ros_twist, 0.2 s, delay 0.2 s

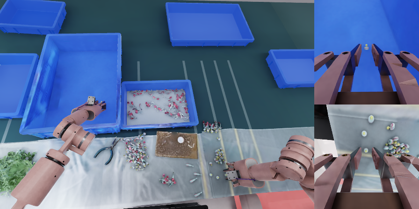R 396 -244 28, 1 -1 -100, 100 8 1, 25. L 752 315 27, 63 -8 -77, -14 -99 0, 25. Camera 388 105 755, 43 -8 -90, -6 -100 6

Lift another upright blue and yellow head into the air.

right_twist: {linear: {x: 0.000, y: 0.000, z: 0.000}, angular: {x: 0.00, y: 0.00, z: 0.00}}
right_gripper: {position: 0.021}
left_twist: {linear: {x: 0.000, y: 0.000, z: 0.000}, angular: {x: 0.00, y: 0.00, z: 0.00}}
left_gripper: {position: 0.026}
